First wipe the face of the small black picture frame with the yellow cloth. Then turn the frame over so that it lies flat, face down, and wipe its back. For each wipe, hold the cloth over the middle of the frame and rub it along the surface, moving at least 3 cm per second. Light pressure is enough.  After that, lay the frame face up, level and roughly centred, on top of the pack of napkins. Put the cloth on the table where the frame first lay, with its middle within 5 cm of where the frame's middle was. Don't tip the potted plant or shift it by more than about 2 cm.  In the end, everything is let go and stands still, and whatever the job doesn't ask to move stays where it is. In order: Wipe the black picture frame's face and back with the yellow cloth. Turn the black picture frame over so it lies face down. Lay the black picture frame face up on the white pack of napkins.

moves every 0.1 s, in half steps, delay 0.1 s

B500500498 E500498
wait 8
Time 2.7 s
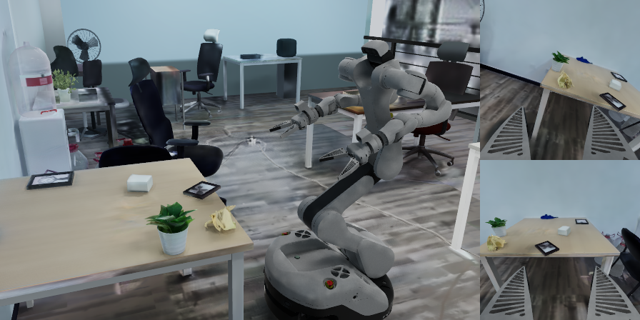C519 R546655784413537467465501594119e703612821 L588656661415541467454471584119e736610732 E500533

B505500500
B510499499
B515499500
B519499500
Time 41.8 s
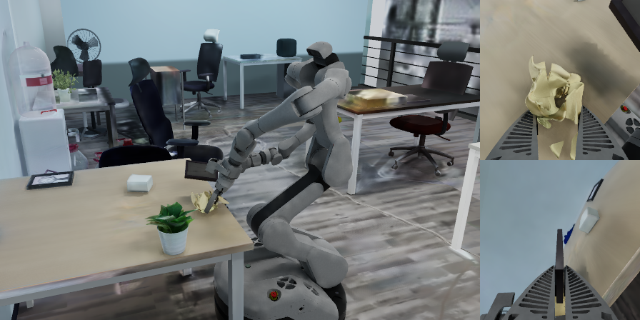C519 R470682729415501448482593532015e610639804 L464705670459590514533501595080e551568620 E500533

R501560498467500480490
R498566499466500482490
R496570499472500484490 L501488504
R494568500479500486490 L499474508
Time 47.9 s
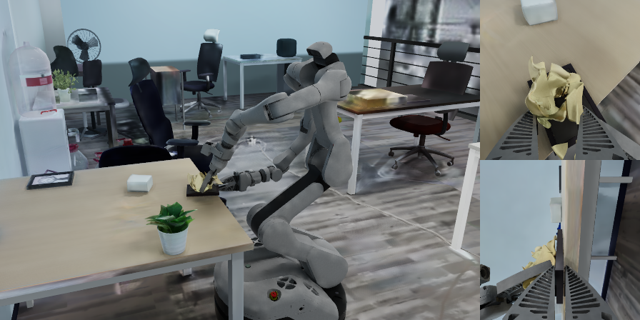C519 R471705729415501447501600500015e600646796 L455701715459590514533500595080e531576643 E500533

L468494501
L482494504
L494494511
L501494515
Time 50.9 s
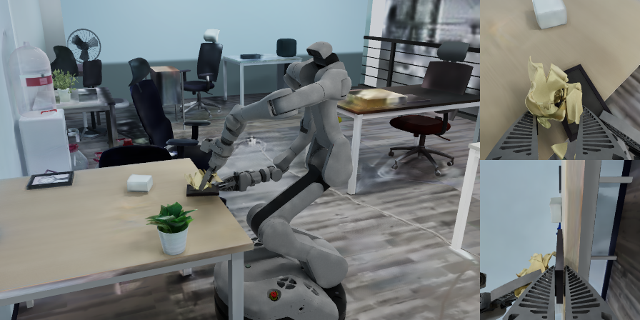C519 R471705729415501447501600500015e600646796 L456694706460591514532500595080e536571636 E500533

L515504422e545506446
L507500450e532508463
L514504450
L517504440
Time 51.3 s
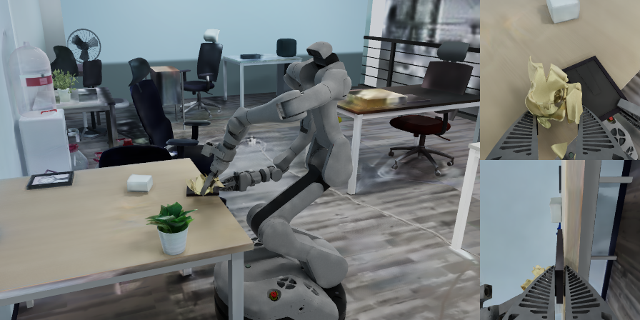C519 R471705729415501447501600500015e600646796 L459695694459590513532501595080e542571628 E500533

L517504423
L510500448
R500492500 L509502450
R500484500 L513508439
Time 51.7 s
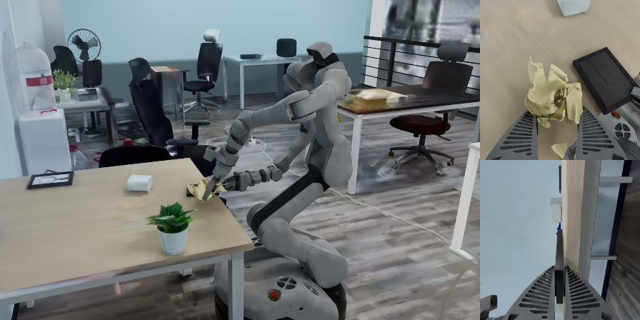C519 R471705729415501447501600500015e600646796 L462696683460590514532500595080e549571622 E500533

R501482503 L515510429e546510467
R503462503508500503490 L512520443e537518475
R502440505514500507490 L517540457
R501456509511502506490 L513530475
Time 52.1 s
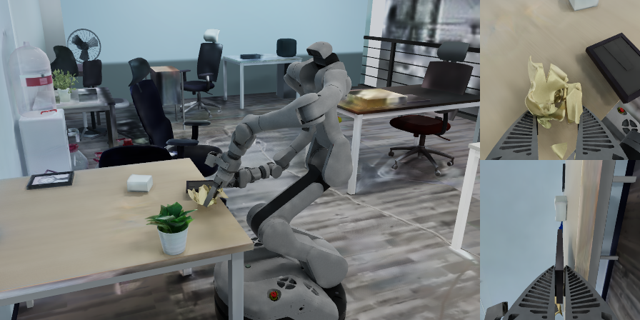C519 R471698727415501447499600503015e603644797 L464700672459590514533501594080e555573617 E500533

R500456511516502508490 L502516488
R501442509525502513490 L498510495
R500448511521502514490 L498508495
R501454509523502514490 L496504499
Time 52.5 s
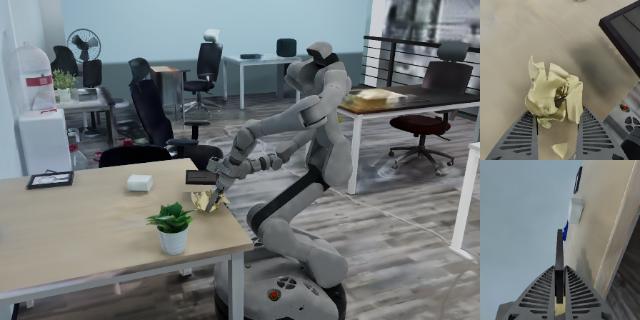C519 R470687728415501447492598515015e608641800 L465704670460591513533501595080e556575616 E500533

R502450505530500517490
R502464505546500527490
R502490505559502536490
R500500506572502547490
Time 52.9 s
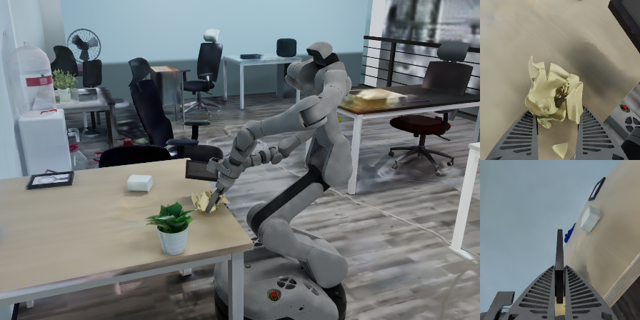C519 R470680728415501447475588541015e611638802 L465704670460591513533501595080e556575617 E500533

R499500508583502553490
R495494507588502557490
R494494504590502557490
R494494506592502558490
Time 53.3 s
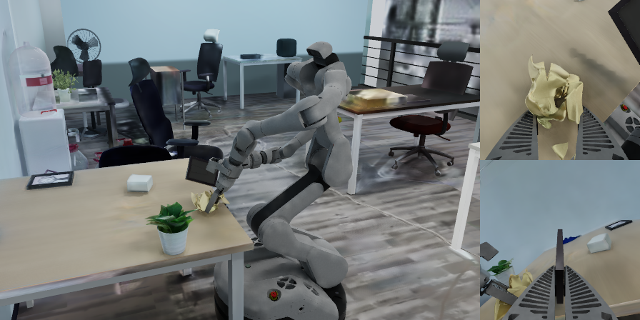C519 R471682729415502447451533581015e610639803 L465704670459590513533501594080e556575617 E500533

R492494510588502557490
R495492509555502536490
R495494509555500536490
R496496505578500549490
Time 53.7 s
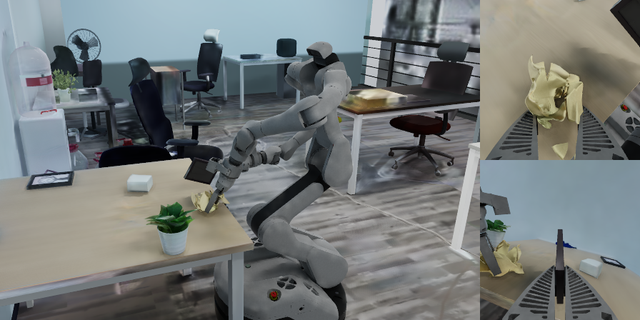C519 R470681730414501448450471582015e609640803 L465704670459590513533501594080e556575617 E500533

R495498509576502548490
R496498511566502542490
R477500511544502526490
R458498511523502514490
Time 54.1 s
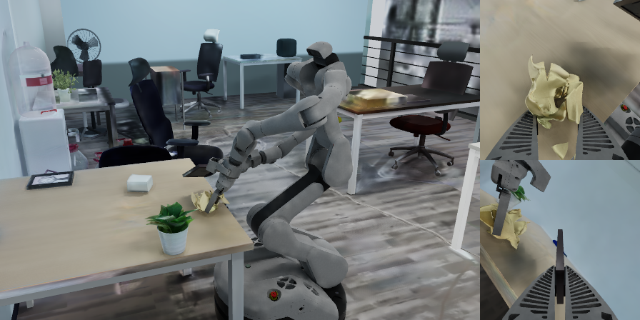C519 R469681731415500448467423554015e608640805 L465704670459590513533501594080e556575617 E500533

R435494509519502513490
R423496509523502514490
R423496507521502514490
R425494507521502514490
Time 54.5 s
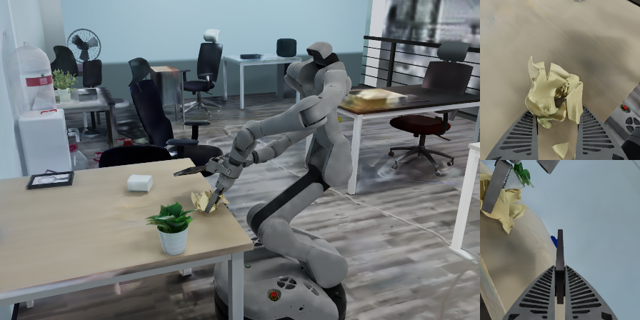C519 R457680733414500449475413542015e601644805 L465704670459590513533501594080e556575617 E500533

R421496508523502514490
R423494509523502514490
R423494509523502514490
R421494508523502514490
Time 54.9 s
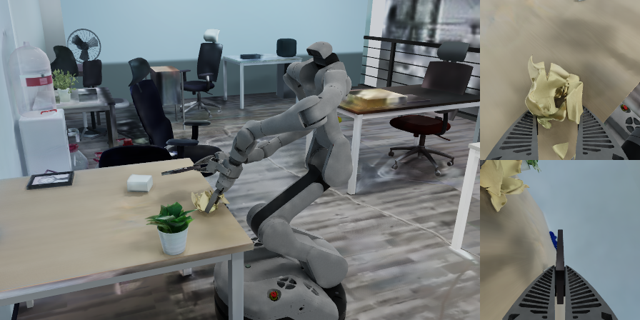C519 R443680734413500450483406529015e590648804 L465704670459590513533501594080e556575617 E500533

R423494509523502514490
R423492507523502514490
R424494505521502514490
R425494503521502514490
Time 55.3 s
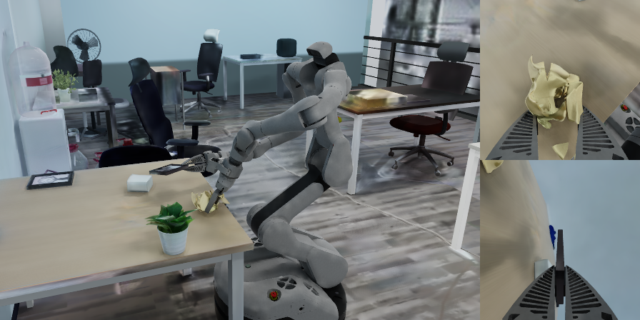C519 R428680735413500451493401513015e579651803 L465704670459590513533501594080e556575617 E500533

R424498505516502510490
R421500506512502508490
R424500505510502508490
R427500502504502506490
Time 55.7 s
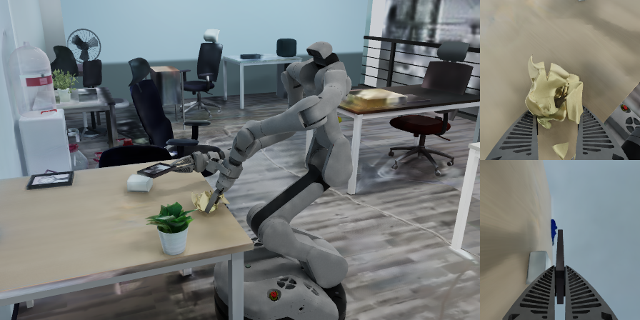C519 R414681737412500453498400503015e566653800 L465704670459590513533501594080e556575617 E500533

R435500503
R448500498
R458498498
R466498499
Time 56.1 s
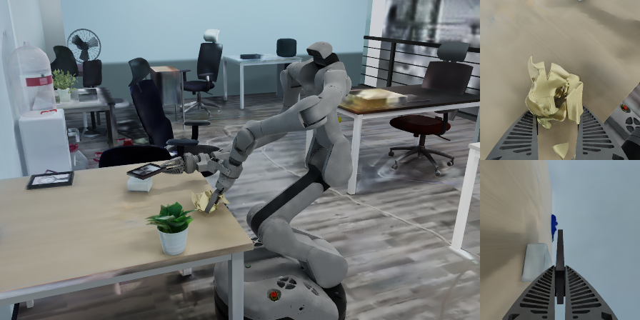C519 R403683738411500454500400501015e555653797 L465704670459590513533501594080e556575617 E500533

R479496499499500502490
R484496498
R484498498
R482496498
